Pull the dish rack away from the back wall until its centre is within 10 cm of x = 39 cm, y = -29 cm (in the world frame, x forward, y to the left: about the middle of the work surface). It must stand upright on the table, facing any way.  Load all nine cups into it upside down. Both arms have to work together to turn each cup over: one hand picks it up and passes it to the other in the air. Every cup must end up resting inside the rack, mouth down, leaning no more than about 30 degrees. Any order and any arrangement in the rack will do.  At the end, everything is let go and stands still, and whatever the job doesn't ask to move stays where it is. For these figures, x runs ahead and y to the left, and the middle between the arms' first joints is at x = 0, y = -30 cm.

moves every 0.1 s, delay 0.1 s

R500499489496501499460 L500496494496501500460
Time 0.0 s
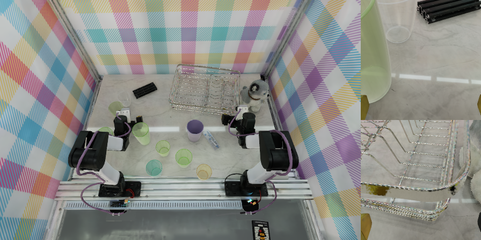C560 R573722389489544589599510507093 L424728386494550586600496509093

R501498478492502499460 L500492488492502499460
R500487464490502498465 L500472483491503499465
R498476455490503498486 L502452483493505499485
R488473447483500496493 L511434487494514501492
R479478441475497495500 L521428489492522503500
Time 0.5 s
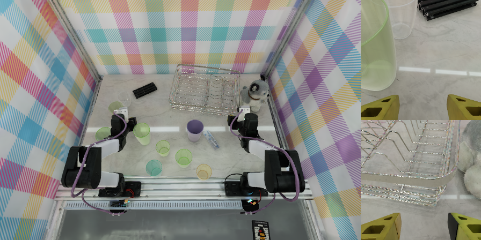C560 R572713380490547588599509507040 L424719381496555583600496507040

R463487449464492493500 L537448491489534507500
R452488458458488490500 L548470492486542510500
R444490464455485487500 L554492491484547512500
R444491463454485484500 L556500492484549513500
R448489465459486483500 L561497492487552511500
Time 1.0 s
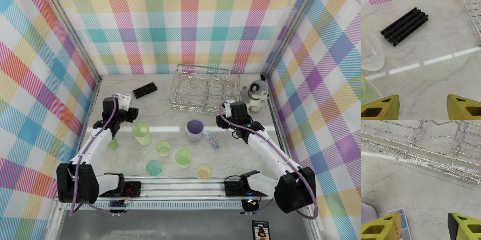C560 R549700370479575563597506525040 L436699383522563575595504469040

R451483467465486483500 L562492492491553509500
R462488475474489486500 L563488492493553505500
R470494483481492489500 L563488490494553502500
R487504489489497493500 L563488489495553499500
R495509495495500496500 L562488486495553496500
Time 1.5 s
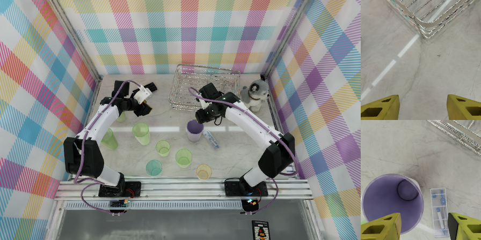C560 R527694367480592533590504543040 L458696387552573544560506420040

R501506496498501498500 L561488486495553493500
R502504496 L560488486495552491500
R502504496 L559496495496546491500
R502504496 L557503503497540492500
R501504496 L545512510499528495500
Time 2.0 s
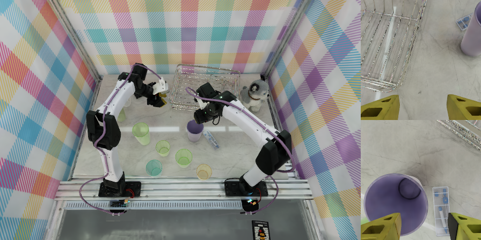C560 R526694367481593531590504543040 L482693394570571507505506400040

R502504496 L532517515500517497500
R501503497 L518513509499509498500
R501502497 L512504509500505497500
R501501498 L508500501499504497500
R502501499 L506498495498503498500
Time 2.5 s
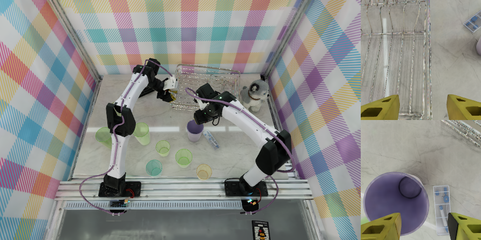C560 R526695366482594530590504543040 L493699404572570500488512401040

R502501499 L505500491496503498500
R502501499 L505500491496503498500
R501501499 L505500491496503498500
L505500491496503498500
L505500492496503498500
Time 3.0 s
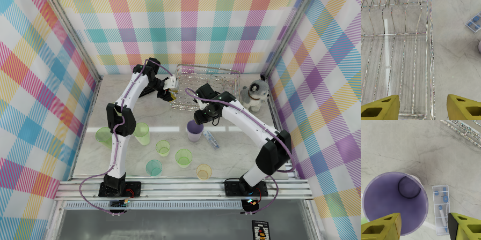C560 R526695366482594531591503542040 L493698404572570500488512402040

L505501493497502498500
L503501496498501499500
L501502497
L499502498
L499502499
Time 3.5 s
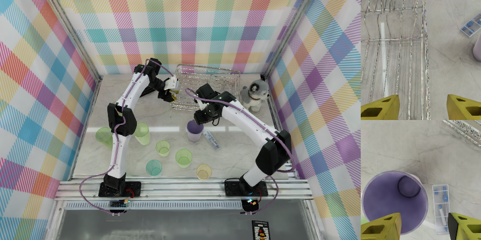C560 R526695366483594530591503542040 L495698403573568497486511402040

L499502499
L499502499
hold
hold
L499497501
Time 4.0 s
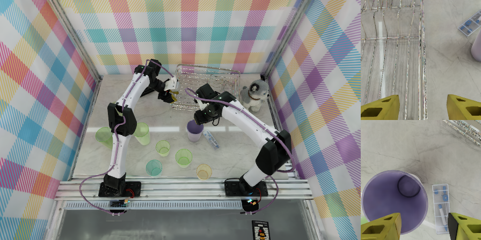C560 R526695366483594530591503542040 L494699402573569496486509401040

L500497502
L500497502
L500496502
L500496502
L500497502
L500496502
L500497501
L499497501
R497505505501500501500 L505504505502501499500
R494510510503500503500 L510510508504501499500
R493518511503500503500 L513519507503501500500
R492523512504500503500 L516528505501501500500
R492523513504500503500 L514536499495501503500
R491522514505500504500 L511539497491500504500
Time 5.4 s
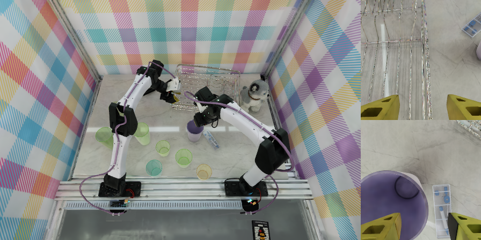C560 R526702366484594529591503542040 L498702402573568496484512402040

R492520514505500504500 L509540498490499505500
R492520513505500504500 L508541498489499505500
R495517509503500502500 L507531500492499504500
R498514505501500501500 L507523502495499503500
R498507505 L504516501496499503500
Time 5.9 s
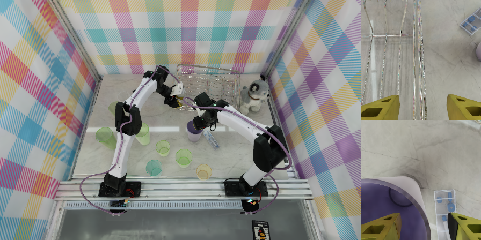C560 R526712366485595528591502542040 L502712401571569489483503402040

R498503506502500502500 L502513501497499502500
R497501506503500502500 L500513500497499503500
R497500506503500503500 L499515500496499503500
R497501506503500502500 L499515500496499503500
R497500506503500502500 L499515500496499503500
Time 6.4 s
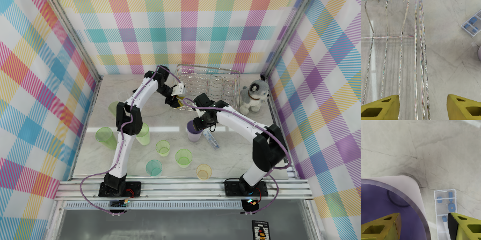C560 R526713366485595527591502542040 L502712402572569490483503402040

R497499506503500502460 L499514498496499503460
R498499505502500502460 L498509498497499502460
R500499503501500501482 L499504498499500501483
R502501500500500500494 L500502499
R501499500500500500494 L500502499
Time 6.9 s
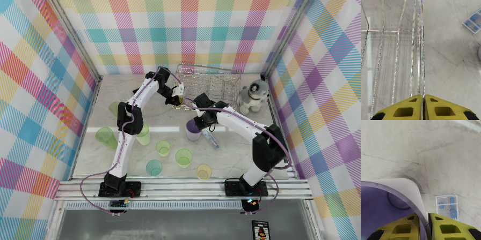C560 R525713367483594530591503542006 L502715402571570488484499401002

R500499500500500500494 L500502499
R503490493497500499494 L499496498
R506481486493499499494 L499490497
R506458484492500503494 L496486490500498501498
R504436484492500509494 L493482482500495501498
R517425486492507523494 L490481472500493501498
R534424482490513535494 L488479467499490501498
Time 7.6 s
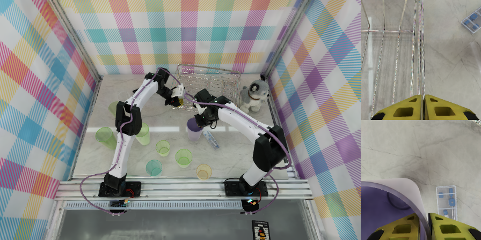C560 R526704366481595525591508541006 L501715399571570489485500401002

R549428479491517542494 L487478466500487500498
R549430478493517546494 L487478466500484500498
R542438478497515547494 L486478466500482500498
R537445480499513548494 L486478469501481499498
R532450483503511545494 L485479472501480499498
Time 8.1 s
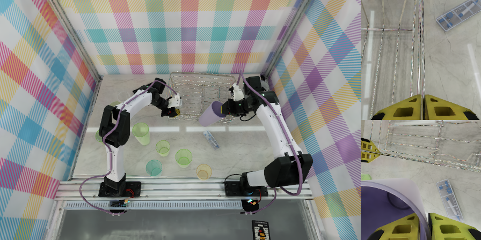C560 R554680367446576537583556507006 L496714381570571496496498400002

R529449486508510543494 L485480473502480498498
R521454486510508536494 L485480474502479498498
R516459486510506531494 L486481474502479498498
R507468487508504522494 L487482475502478497498
R504477489505503516494 L486484475502478497498
